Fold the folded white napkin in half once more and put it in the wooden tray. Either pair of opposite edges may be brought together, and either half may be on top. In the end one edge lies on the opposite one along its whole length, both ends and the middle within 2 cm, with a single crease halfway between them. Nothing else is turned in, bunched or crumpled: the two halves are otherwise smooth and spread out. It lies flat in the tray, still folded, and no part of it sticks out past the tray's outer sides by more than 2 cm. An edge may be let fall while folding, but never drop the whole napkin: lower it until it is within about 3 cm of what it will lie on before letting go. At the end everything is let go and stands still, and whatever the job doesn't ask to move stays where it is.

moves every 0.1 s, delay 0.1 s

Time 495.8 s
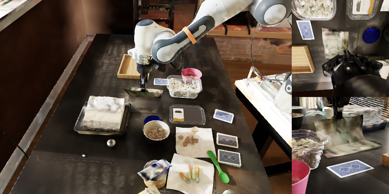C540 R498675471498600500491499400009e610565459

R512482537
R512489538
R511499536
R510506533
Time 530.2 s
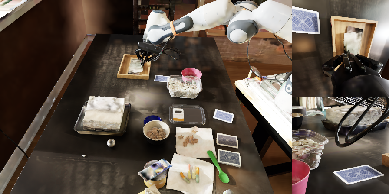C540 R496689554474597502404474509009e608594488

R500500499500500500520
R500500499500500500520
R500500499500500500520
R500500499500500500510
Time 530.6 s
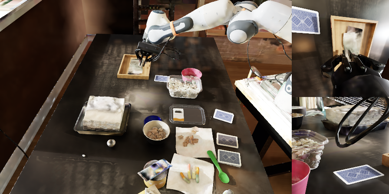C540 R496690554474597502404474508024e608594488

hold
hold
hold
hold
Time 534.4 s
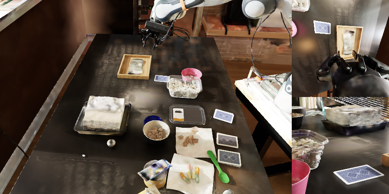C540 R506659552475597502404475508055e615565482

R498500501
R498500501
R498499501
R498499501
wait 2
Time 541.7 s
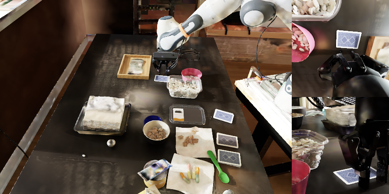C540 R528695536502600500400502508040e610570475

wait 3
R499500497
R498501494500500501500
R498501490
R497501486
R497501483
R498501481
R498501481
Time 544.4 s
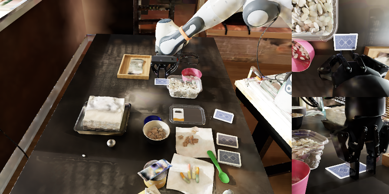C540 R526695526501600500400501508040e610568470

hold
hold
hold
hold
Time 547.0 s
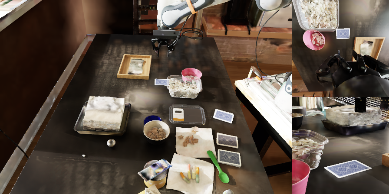C540 R527662533500600500400500508055e619553470

R500503501
R500503501
R500503501
R499503501
R499502501
hold
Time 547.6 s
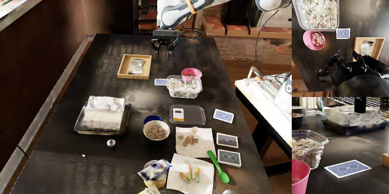C540 R527663533501600500400501508055e619553470

hold
hold
hold
hold
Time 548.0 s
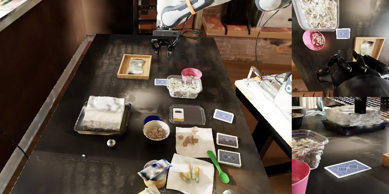C540 R527663533501600500400501508055e619554470

hold
hold
hold
hold
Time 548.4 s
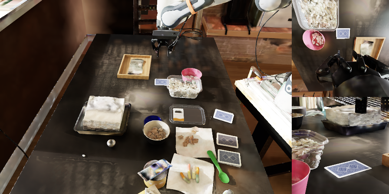C540 R527663533501600500400501508055e619554470

hold
hold
hold
hold
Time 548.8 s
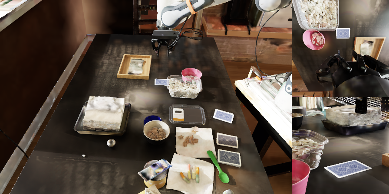C540 R527663533501600500400501508055e619554470

done
